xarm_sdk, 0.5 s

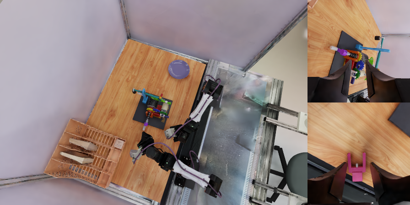R 115 79 22, 39 26 -88, 57 -82 1, 53. L 322 192 222, 82 -34 -46, 26 -50 82, 27. Camera 214 303 1349, 10 -28 -95, -94 -34 0
right.set_servo_cartesian([114.6, 79.0, 21.7, 179.3, -28.1, 35.2])
right.set_gripper_position(539)
left.set_servo_cartesian([321.8, 191.6, 221.7, 119.4, -19.1, 57.3])
left.set_gripper_position(268)

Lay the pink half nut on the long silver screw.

right.set_servo_cartesian([113.1, 80.1, 17.4, 179.3, -27.5, 35.9])
right.set_gripper_position(547)
left.set_servo_cartesian([321.9, 191.6, 221.9, 119.4, -19.1, 57.3])
left.set_gripper_position(267)
